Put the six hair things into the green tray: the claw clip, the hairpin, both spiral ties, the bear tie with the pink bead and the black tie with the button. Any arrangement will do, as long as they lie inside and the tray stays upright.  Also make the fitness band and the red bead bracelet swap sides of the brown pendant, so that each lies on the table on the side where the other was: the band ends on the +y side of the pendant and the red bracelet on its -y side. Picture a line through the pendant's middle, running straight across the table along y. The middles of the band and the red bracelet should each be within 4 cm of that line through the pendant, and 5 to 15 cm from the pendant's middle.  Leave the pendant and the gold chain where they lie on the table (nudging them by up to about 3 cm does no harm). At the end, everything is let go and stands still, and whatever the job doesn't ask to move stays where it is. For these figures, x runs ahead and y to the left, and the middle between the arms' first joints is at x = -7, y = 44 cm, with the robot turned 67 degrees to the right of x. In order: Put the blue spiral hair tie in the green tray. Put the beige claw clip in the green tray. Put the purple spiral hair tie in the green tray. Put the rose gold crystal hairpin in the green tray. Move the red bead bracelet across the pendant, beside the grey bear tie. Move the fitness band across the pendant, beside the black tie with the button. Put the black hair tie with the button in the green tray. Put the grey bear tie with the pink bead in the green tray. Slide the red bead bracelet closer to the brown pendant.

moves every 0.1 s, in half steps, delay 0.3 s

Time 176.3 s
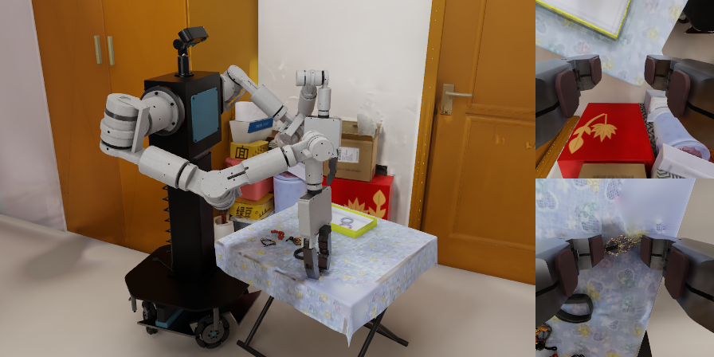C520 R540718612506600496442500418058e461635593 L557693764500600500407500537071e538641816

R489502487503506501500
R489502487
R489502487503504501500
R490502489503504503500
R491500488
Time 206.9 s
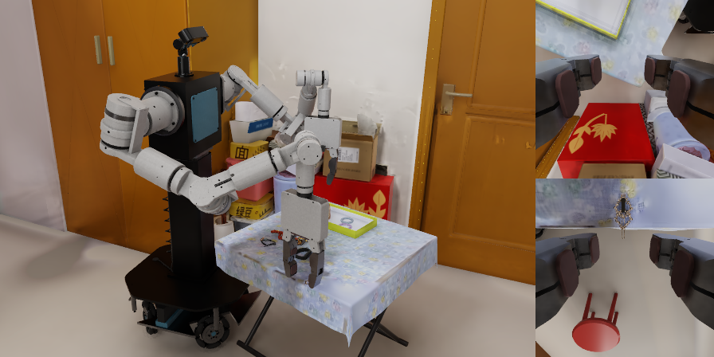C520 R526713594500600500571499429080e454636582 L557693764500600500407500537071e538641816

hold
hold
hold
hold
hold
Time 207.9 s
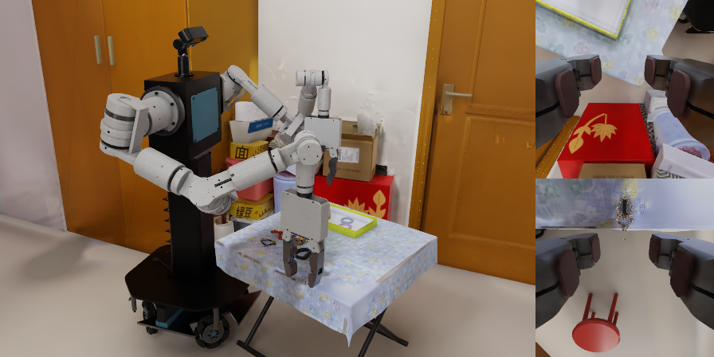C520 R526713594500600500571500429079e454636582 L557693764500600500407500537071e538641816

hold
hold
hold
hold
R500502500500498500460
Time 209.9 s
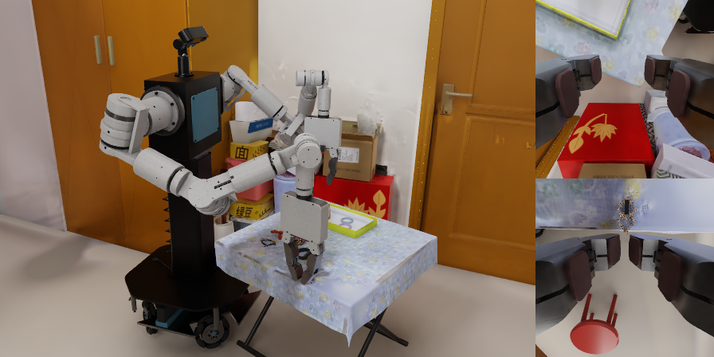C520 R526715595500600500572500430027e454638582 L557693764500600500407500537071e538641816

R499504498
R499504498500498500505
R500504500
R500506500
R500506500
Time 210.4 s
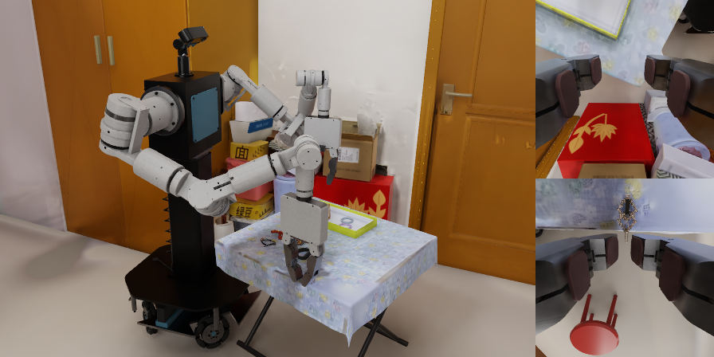C520 R526716595500600500572500431029e453638582 L557693764500600500407500537071e538641816

R500504500
R499504498
R499504498
R500504500
R500506500
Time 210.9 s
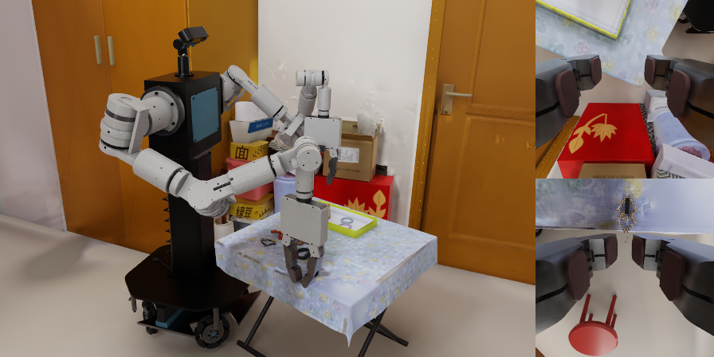C520 R526717595500600500572500431030e453639582 L557693764500600500407500537071e538641816

R500506500500500500505
R500506500
R500506500
hold
R500502500
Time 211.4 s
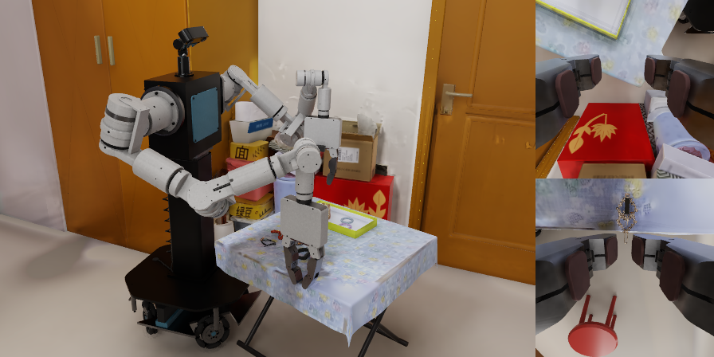C520 R526718595501600500572500431028e453639582 L557693764500600500407500537071e538641816

R499504498
R499506498
R500506500
hold
R498502501
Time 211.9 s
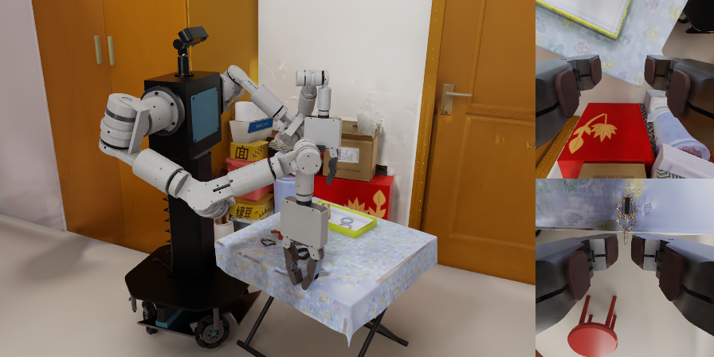C520 R526719595501600500572500431026e453640582 L557693764500600500407500537071e538641816

R500504500
R500506500
hold
R500502500500500500505
hold
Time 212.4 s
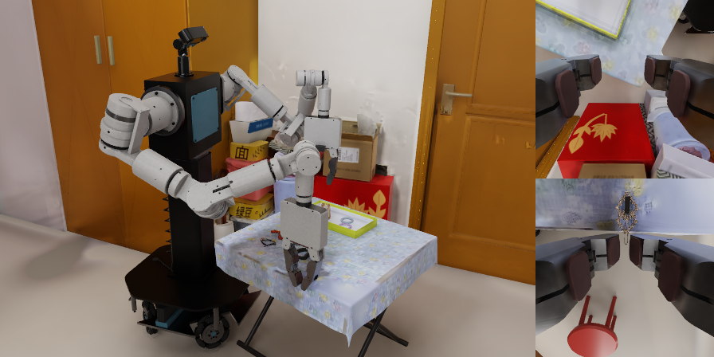C520 R526720595500600500572500431023e452640582 L557693764500600500407500537071e538641816

hold
hold
R500500500500500500505
hold
hold
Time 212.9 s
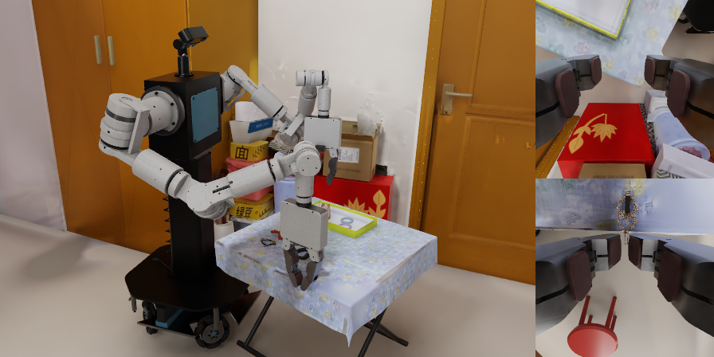C520 R526721595500600500572500431025e452640582 L557693764500600500407500537071e538641816

hold
hold
hold
hold
hold
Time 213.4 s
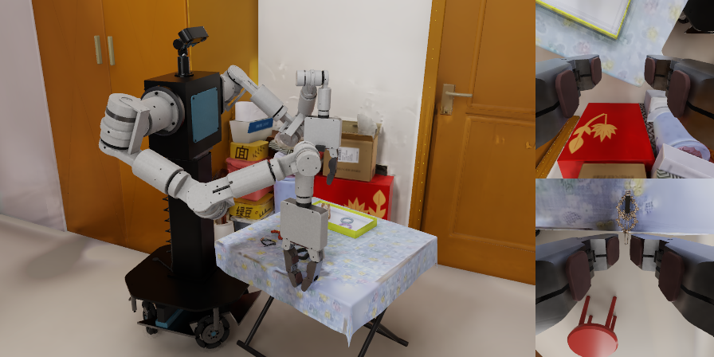C520 R526721595500600500572500431028e452641582 L557693764500600500407500537071e538641816

hold
R500500500500500500505
hold
hold
hold
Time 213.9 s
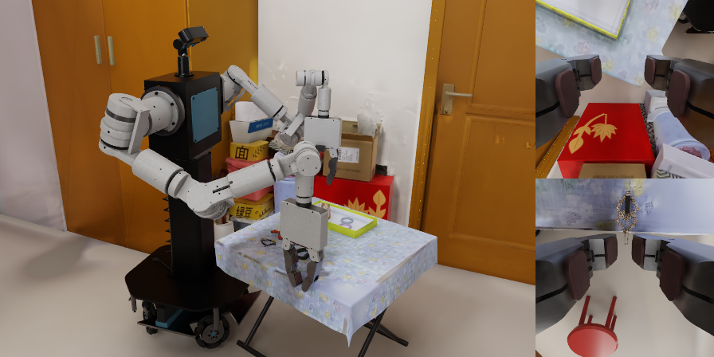C520 R526721595500600500572500431030e452641582 L557693764500600500407500537071e538641816

R500500500500500500505
hold
hold
hold
hold
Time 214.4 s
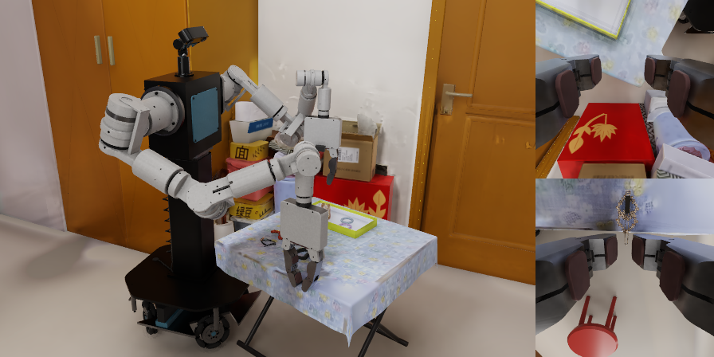C520 R526721595500600500572500431029e452641582 L557693764500600500407500537071e538641816

hold
hold
R500500500500500500495
hold
hold
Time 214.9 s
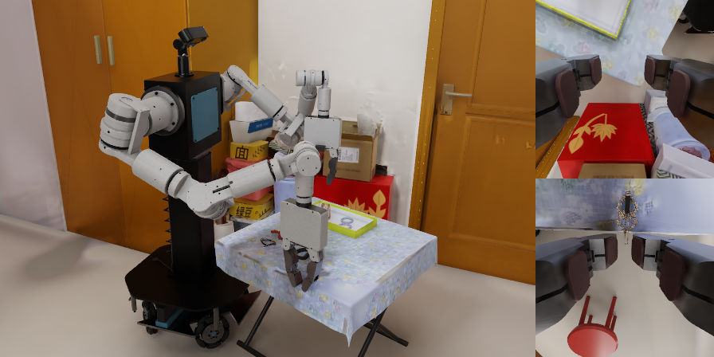C520 R526721595500600500572500431027e452641582 L557693764500600500407500537071e538641816

hold
hold
hold
hold
hold
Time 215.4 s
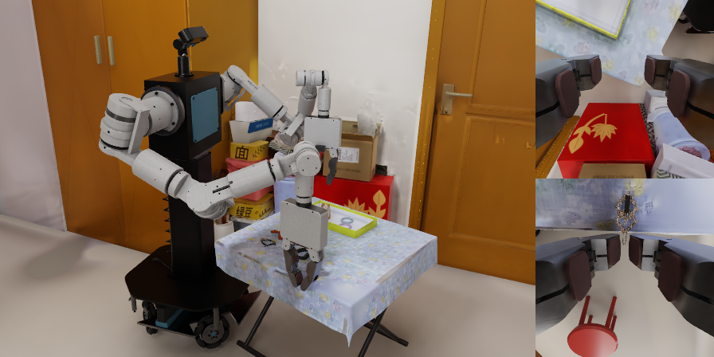C520 R526721595500600500572500431022e452641582 L557693764500600500407500537071e538641816

hold
R500500500500500500495
R500500500500500500494
hold
hold
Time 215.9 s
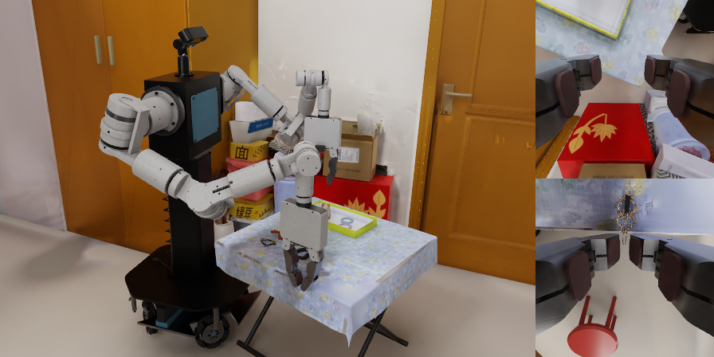C520 R526721595500600500572500431021e452640582 L557693764500600500407500537071e538641816

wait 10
R500498500
hold
R500494500
R500490500
R500480500
R500472500
R502460499497500492500
R502448499497500486500
R500470500499500492500
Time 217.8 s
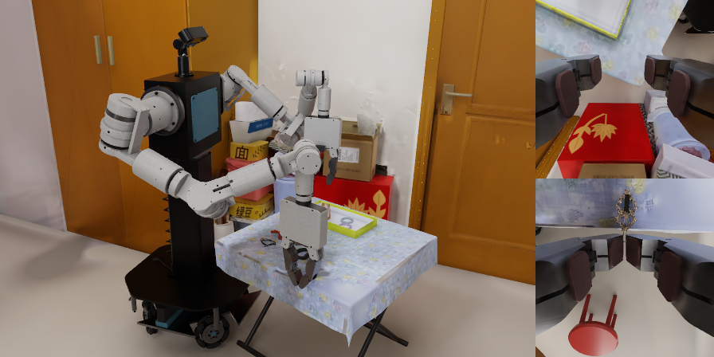C520 R525718594500600500572500431017e452640582 L557693764500600500407500537071e538641816

R502492499
hold
hold
hold
R500504500501500502540
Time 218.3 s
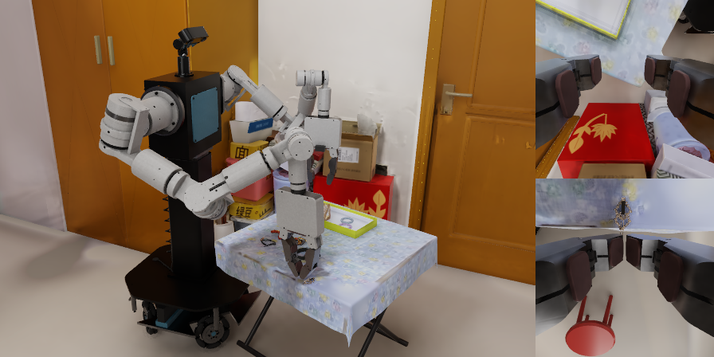C520 R526710594506600498572494431017e451639580 L557693764500600500407500537071e538641816

R500508500500500506540
R501508502501500508536
R501508502503500508524
R500504500501500504507
hold
hold
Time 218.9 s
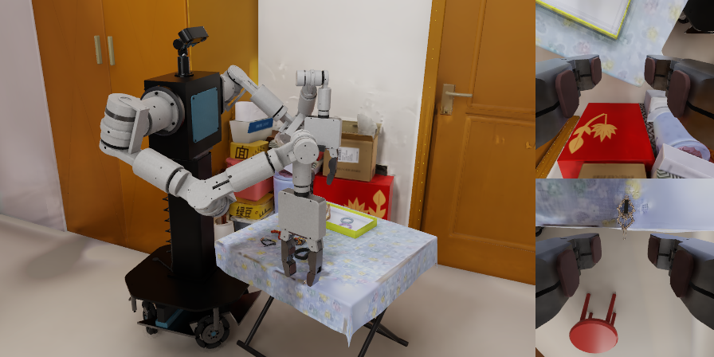C520 R525713594501600500572499431079e453638581 L557693764500600500407500537071e538641816

hold
hold
hold
hold
hold
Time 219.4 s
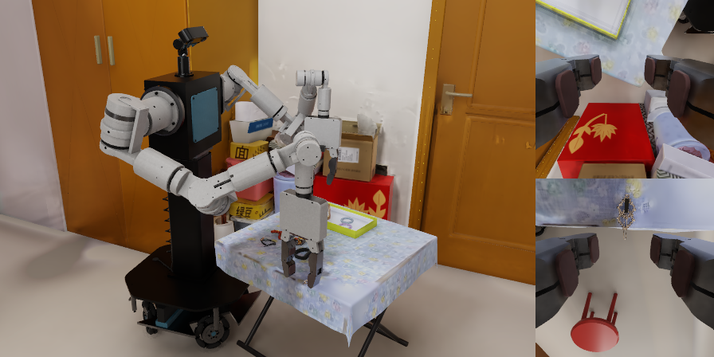C520 R525713594500600500572500431081e454637582 L557693764500600500407500537071e538641816

hold
hold
hold
hold
hold
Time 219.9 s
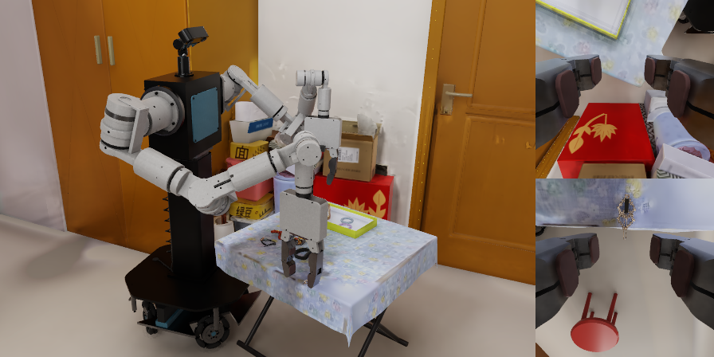C520 R525713594500600500572500431080e454637582 L557693764500600500407500537071e538641816

hold
hold
hold
hold
hold
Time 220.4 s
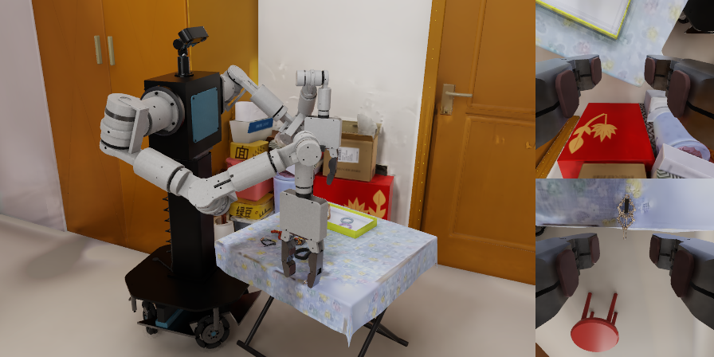C520 R525713594500600500572500431080e454637582 L557693764500600500407500537071e538641816

hold
hold
hold
hold
hold
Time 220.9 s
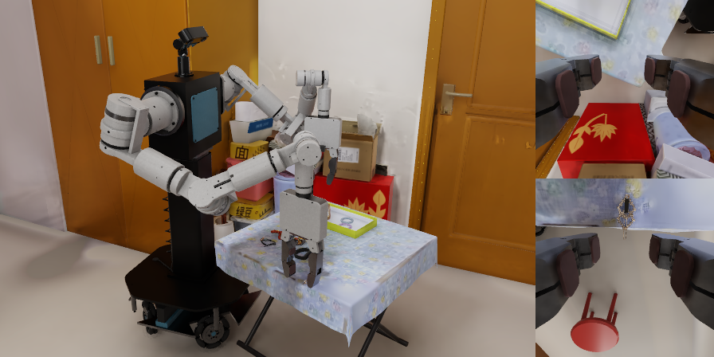C520 R525713594500600500572500431079e454637582 L557693764500600500407500537071e538641816

hold
hold
hold
hold
hold
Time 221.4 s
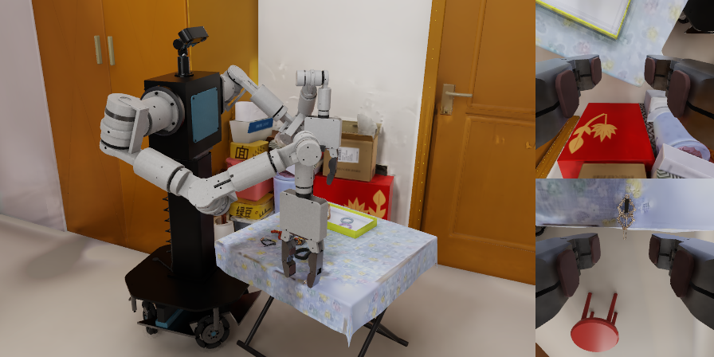C520 R525713594500600500572500431079e454637582 L557693764500600500407500537071e538641816

hold
hold
hold
hold
hold
